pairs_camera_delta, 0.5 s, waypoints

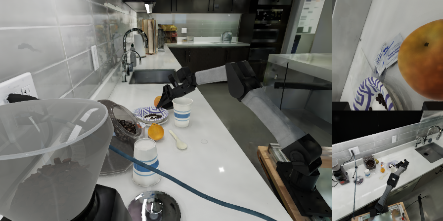R -29 -10 938, -87 44 21, 45 55 70, 27. Camera 420, 0 -91 -42

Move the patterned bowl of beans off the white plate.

position x=-3 y=+17 z=-11 rotation rx=+0.3 ry=+0.9 rz=-4.7
